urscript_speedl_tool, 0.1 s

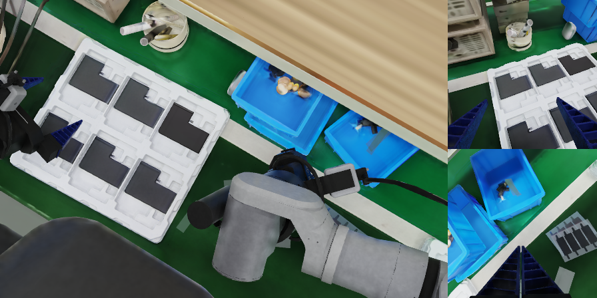R 148 927 117, 47 82 32, 30 20 -93, 5. L -287 934 254, 60 58 56, 68 0 -73, 103. Camera 1038, 0 98 18, 100 0 0

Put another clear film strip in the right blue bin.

speedl(in_tool([-0.149, 0.008, -0.035, -0.24, -0.51, 0.22]), a=5) # right
rq_move(164) # right
speedl(in_tool([0.000, 0.000, 0.000, 0.00, 0.00, 0.00]), a=5) # left
rq_move(0) # left
